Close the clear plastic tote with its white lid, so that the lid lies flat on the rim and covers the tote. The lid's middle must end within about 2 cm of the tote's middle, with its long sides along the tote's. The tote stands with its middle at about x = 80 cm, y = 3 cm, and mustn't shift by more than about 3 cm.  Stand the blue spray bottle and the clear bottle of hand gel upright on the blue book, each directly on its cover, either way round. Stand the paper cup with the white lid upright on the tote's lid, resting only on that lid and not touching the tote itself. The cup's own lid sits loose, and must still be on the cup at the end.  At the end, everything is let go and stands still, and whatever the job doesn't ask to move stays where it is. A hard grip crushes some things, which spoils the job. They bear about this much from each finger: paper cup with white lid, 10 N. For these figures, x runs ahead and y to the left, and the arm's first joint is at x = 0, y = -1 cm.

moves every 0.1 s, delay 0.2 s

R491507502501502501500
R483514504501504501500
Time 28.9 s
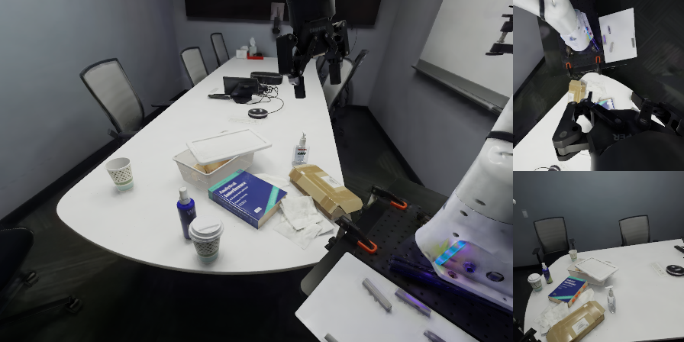C535 R532535359526596486419514444088e620442318

R472522506502507502500
R464529507502509502500
R459532507502510502500
R467524506501508501500
R466523507502508501500
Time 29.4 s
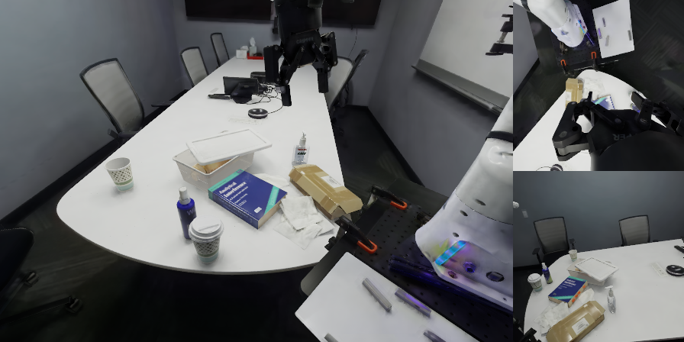C535 R526540360522597487415513448088e616442320

R463522509502508502500
R458525511503509502500
R467520510502507501500
R466522512503508501500
R463524513503509501500
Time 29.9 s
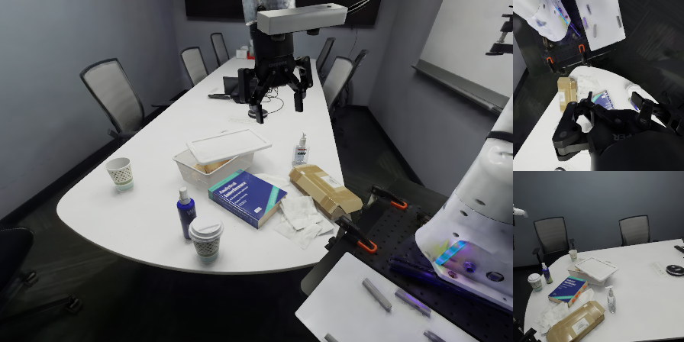C535 R514550361518598487411511457088e606441327

R458526514504509502500
R466521511503507501500
R465523511502507501500
R463524512502508501500
R458527513503510502500
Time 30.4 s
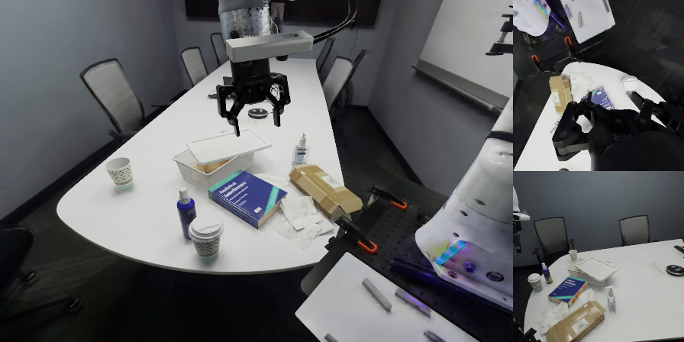C535 R503559364515598489407510465088e597443335

R465521510502508501500
R464523510502508501500
R461525510503508502500
R456528510504509503500
R464522507503507502500
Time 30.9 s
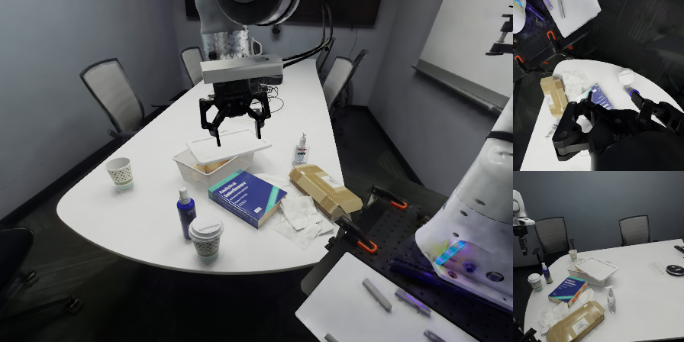C535 R493567367512599490404509475088e587447343

R463524507502507501500
R461525509503508502500
R456528511503509502500
R464523510503507502500
R463525510503507502500
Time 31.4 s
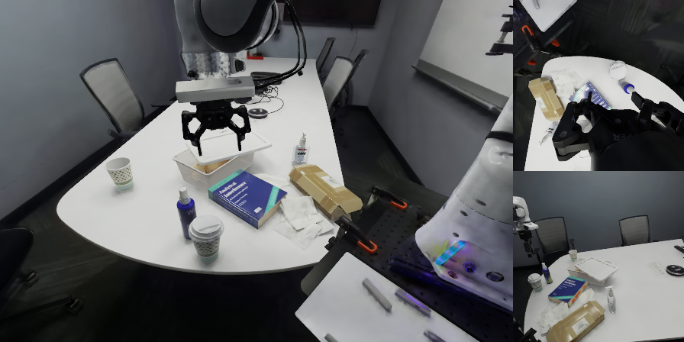C535 R481576369508599492402507484088e578452349

R461526512503508502500
R457528513504509502500
R464523511503508502500
R463525511504508502500
R463524511504508502500
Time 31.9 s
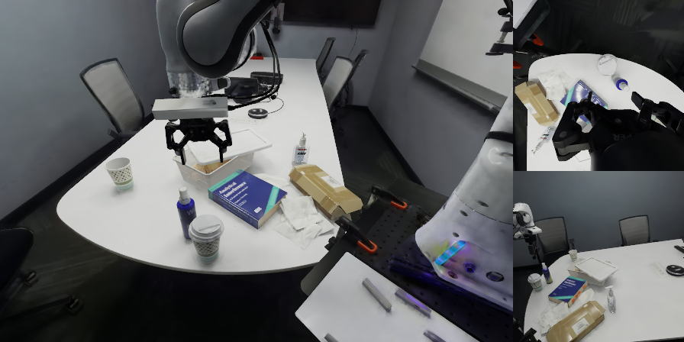C535 R470585371505600494400505493088e568460354

R463523512504507502500
R466522511503507502500
R472517510503505502500
R478516509503505501500
R483515508503505501500
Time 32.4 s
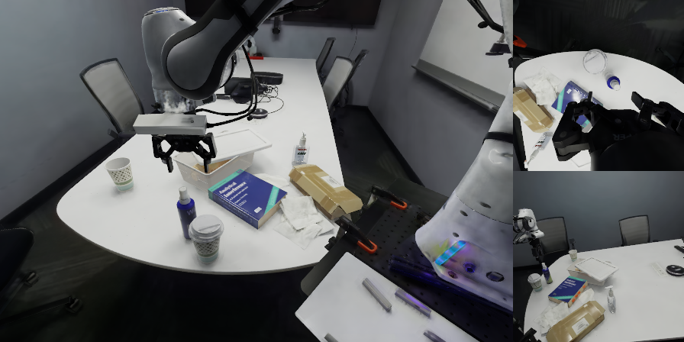C535 R460593373503600496400503501088e560467356

R486514507503504501500
R488513506503504501500
R490511506503503501500
R490510506504503502500
R491510506504503502500
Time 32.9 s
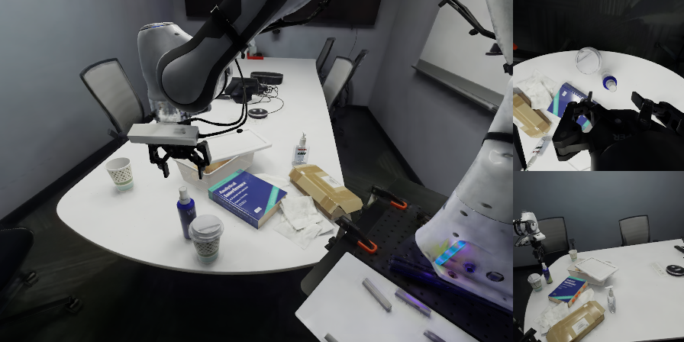C535 R456598374502600496400502505088e556472357

R491509506503503501500
R493506505503502501500
R493503506502502501500
R493501506
R494501506
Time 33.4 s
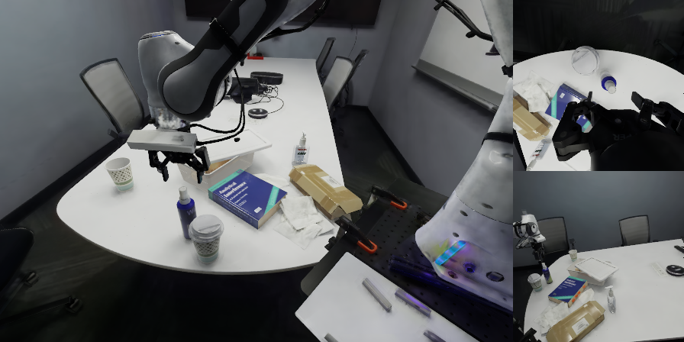C535 R455602374501600498400501508088e554473357

R494501505
R494501505
R495501504
R496501503
R498501501
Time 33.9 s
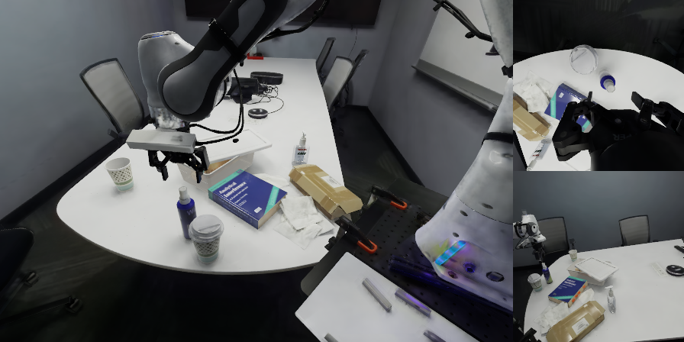C535 R454602375500600499400500509088e554474357

hold
hold
hold
hold
R501505499500500500471
R502510498500500500471
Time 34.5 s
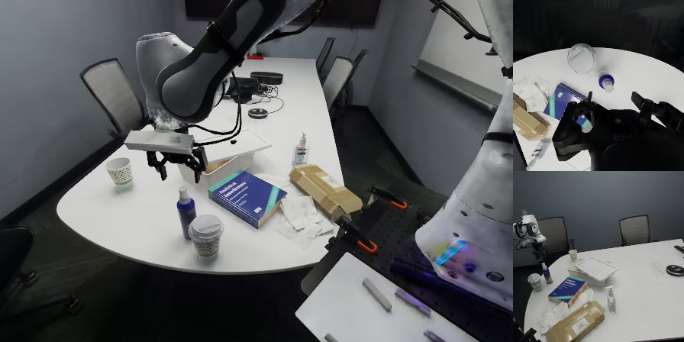C535 R453602375500600499400500509088e553475357

R502522496500500500474
R503531494500500500484
R503534494500500499493
R503533495
R501525497
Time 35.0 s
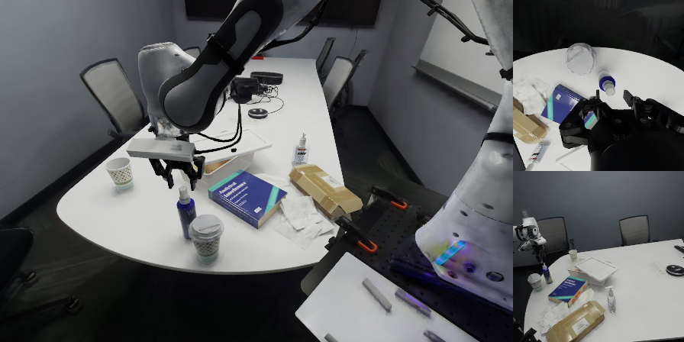C535 R454608375500600500400500509058e552477357

R499518500
R498511501
R498508501
R499505500500500501460
R499502500500500501460
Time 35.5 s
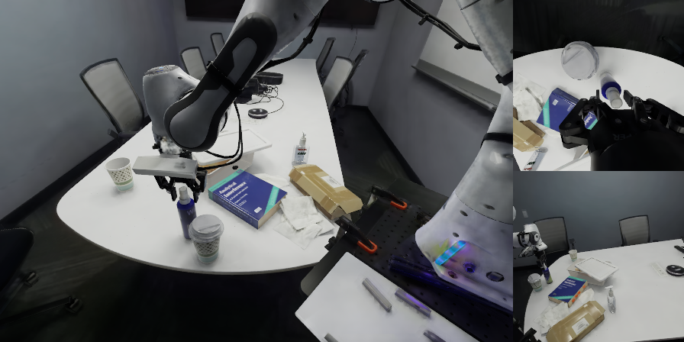C535 R455617374501600500400501509058e549482357

R500501500500500500460
R500500500500500500460
R502501499500500500463
R505503498500500499471
R505503498500500499471
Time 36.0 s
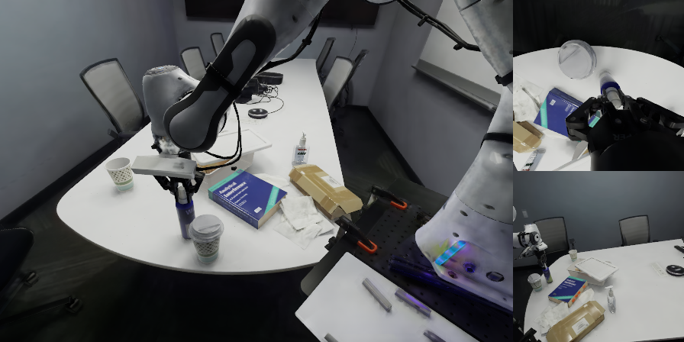C535 R453617374499600500400499509030e548482357

R505503498500500499471
R505503499
R505503499
R505502499
R505502499
R505492499
R505481499
R513469510
R522457521
R529453531
R534453537
R536457537
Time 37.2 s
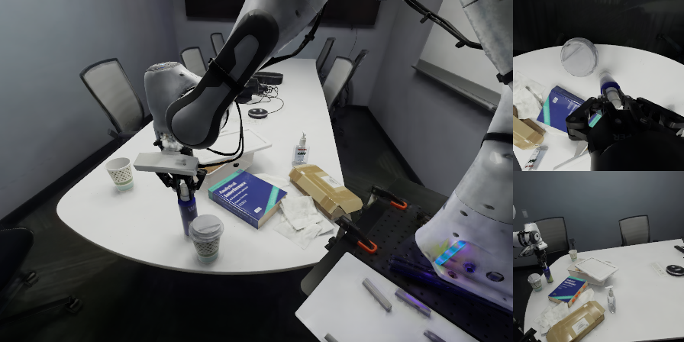C535 R455614377500600501400500510029e550480358

R529466525
R528470522497498500490
R528471522497498500490
R530470526497498500490
R524472521
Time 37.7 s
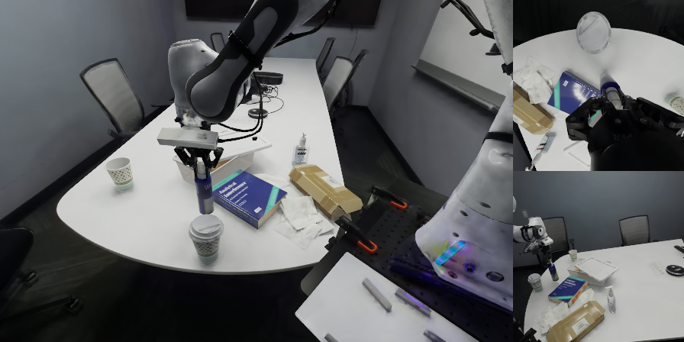C535 R466605390500600502401500511029e558472361

R526473523
R527474525
R530475529
R524477522
R525478524
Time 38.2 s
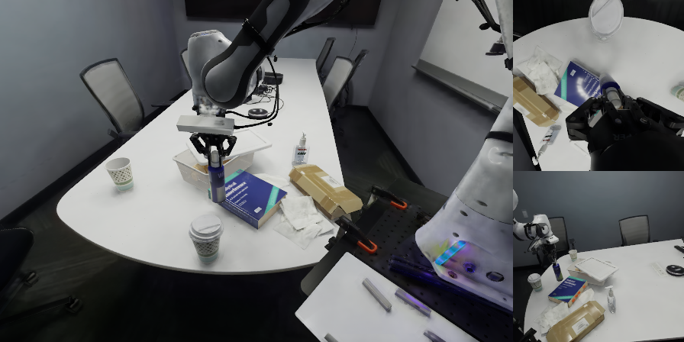C535 R475602401501600501401501511029e563468363

R526480525
R529481530
R523482523
R524483525
R525484526498498502490
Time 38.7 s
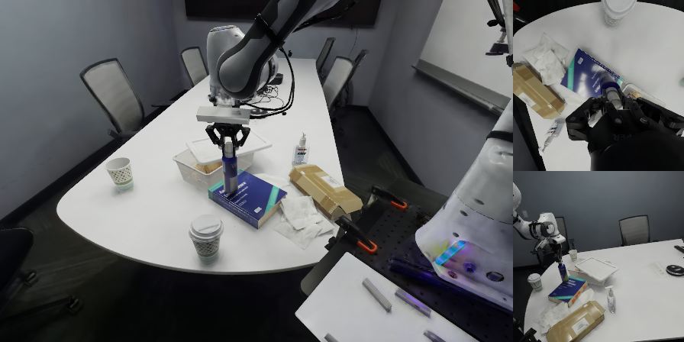C535 R484600413502600501401501511029e568466366

R526485529498498502490
R522485524499498502490
R518490521499498502490
R514494516499498503490
R510496514499498503490
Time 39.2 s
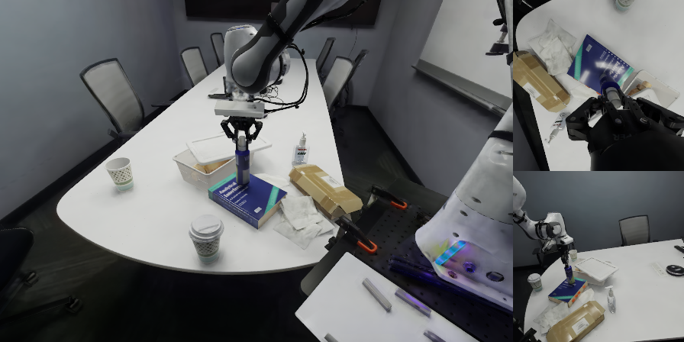C535 R494600423503600501401502511029e572465370

R507497513499498503490
R503499509499498503490
R498501506499498503490
R495502503499498504490
R494502503499498504490
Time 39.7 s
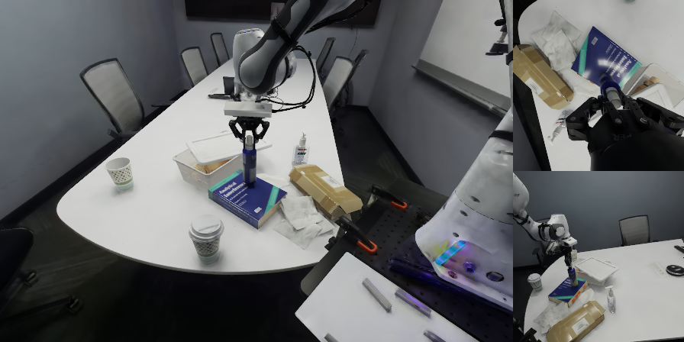C535 R499603428503600501401503510029e573466371

R494501503499498503490
R495501504499499503490
R495500504499499503490
R495500504499499503490
R495500504499499503490
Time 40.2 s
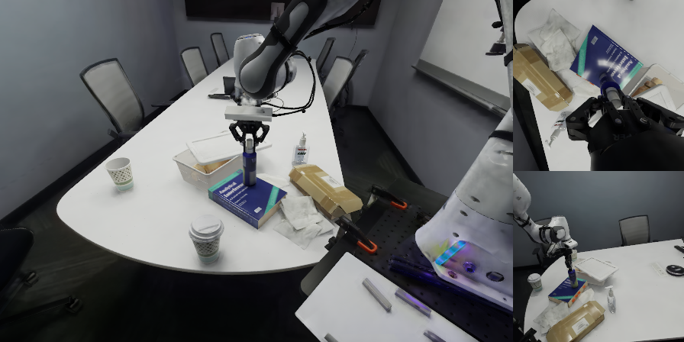C535 R499605428503600500401503510029e572467372

R495500504499499503490
R495500504499499503490
R495500503499499503490
R495500503
R495500501
R495500501
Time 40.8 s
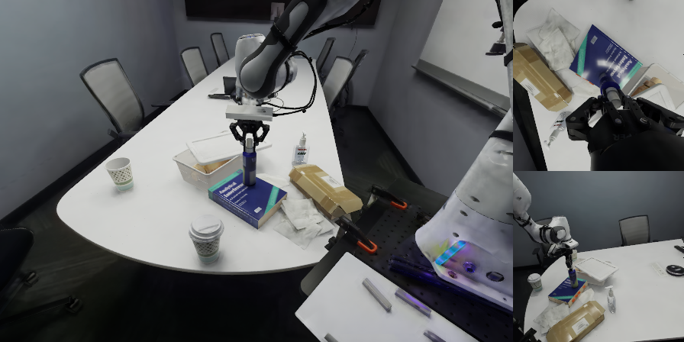C535 R499605428501600500401501510029e573467373

R495500500
R496500500
R497500499
R497500499
R498500499
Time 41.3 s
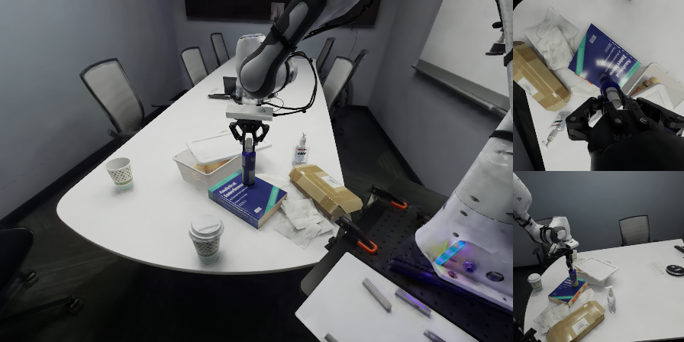C535 R499605429500600500400500509029e573467373

hold
hold
hold
hold
R501500499500500499540
R501500499500500499540
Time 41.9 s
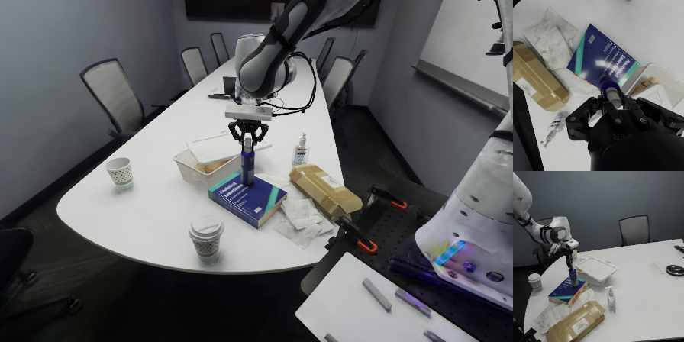C535 R498605429500600500400500509029e573468373

R501491499500500499540
R502482500500500499540
R505471509501502500540
R509464517502504501532
R515471528502507502523
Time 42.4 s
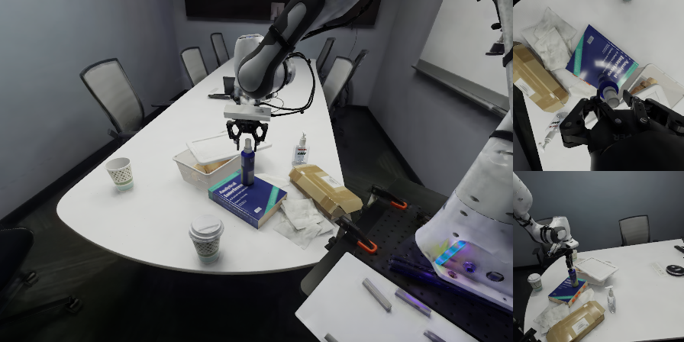C535 R496605429499600500400499509060e573468373

R519482537503509502514
R521493542503510502505
R520501545503511503500
R516506547504511504500
R514509548504512505500
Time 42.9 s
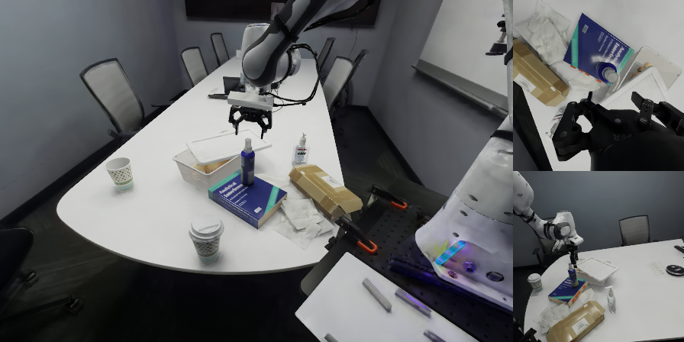C535 R499599440494600503402494519088e576467375

R513510549504512505500
R512509550504512505500
R511508551505512504500
R511508551505512504500
R510508551505513505500
